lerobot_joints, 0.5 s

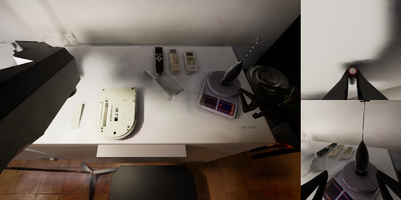R joints 2 71 44 -111 -64 -17 -29, 482 -330 155, 94 33 -9, 32 -95 -4, 83. L joints 64 -8 88 37 -8 65 -50, 640 413 14, 30 -26 -92, 80 59 9, 13. Torso joints 20. Base. Camera 219 22 530, 51 -1 -86, -1 -100 0
{"right_j1.pos": 2.0, "right_j2.pos": 71.3, "right_j3.pos": 44.2, "right_j4.pos": -110.8, "right_j5.pos": -63.8, "right_j6.pos": -16.5, "right_j7.pos": -29.0, "right_grip.pos": 83, "left_j1.pos": 63.8, "left_j2.pos": -7.8, "left_j3.pos": 88.1, "left_j4.pos": 37.3, "left_j5.pos": -7.8, "left_j6.pos": 64.9, "left_j7.pos": -49.8, "left_grip.pos": 13, "t1.pos": 20.0, "forward.pos": 0.0, "left.pos": 0.0, "turn_left.pos": 0.0}

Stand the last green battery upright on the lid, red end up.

{"right_j1.pos": 2.0, "right_j2.pos": 71.3, "right_j3.pos": 44.2, "right_j4.pos": -110.8, "right_j5.pos": -63.8, "right_j6.pos": -16.5, "right_j7.pos": -29.0, "right_grip.pos": 84, "left_j1.pos": 64.0, "left_j2.pos": -7.3, "left_j3.pos": 85.6, "left_j4.pos": 40.8, "left_j5.pos": -13.1, "left_j6.pos": 67.8, "left_j7.pos": -57.9, "left_grip.pos": 3, "t1.pos": 20.0, "forward.pos": 0.0, "left.pos": 0.0, "turn_left.pos": 0.0}
